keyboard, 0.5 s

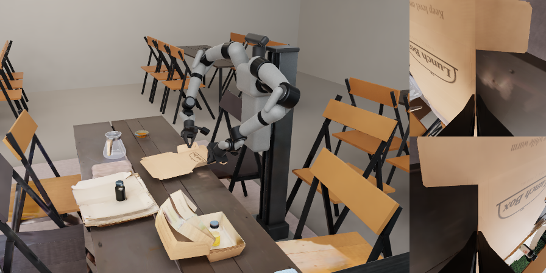R -79 755 1923, 3 77 -64, 33 -61 -72, 1. L 21 756 1720, -48 77 43, 36 62 -70, 1. Camera 821, 0 34 94, 100 0 0

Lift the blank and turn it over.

R> d2 r31 s4 k16 e3 l12 x1 L> a1 r30 s14 i19 q1 j4 x1
